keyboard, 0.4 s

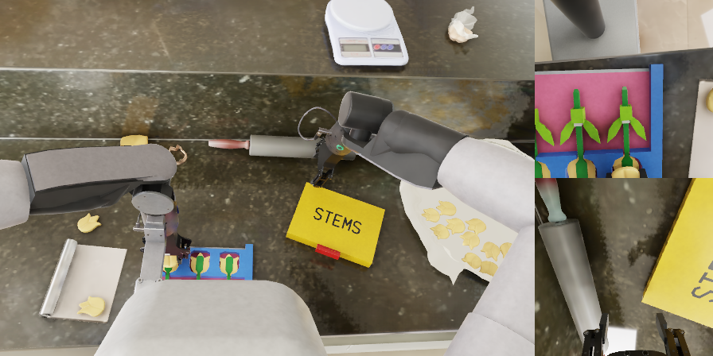R 179 765 562, -15 96 26, -11 24 -96, 57. L -119 806 353, -1 100 -1, -100 -1 -1, 32. Camera 846, 7 82 57, 100 -9 0

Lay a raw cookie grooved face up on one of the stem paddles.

R> a3 w35 i3 q3 L> x2
